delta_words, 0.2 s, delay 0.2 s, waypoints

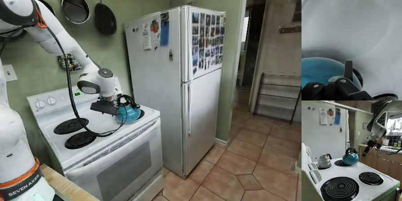R -313 403 874, -25 85 47, -95 -31 6, 62. Camera 837, -3 36 93, 100 8 0

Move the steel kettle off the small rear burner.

R left 46 up 24 away 136 tipaway 7 ccw 10 tipright 7 open 1
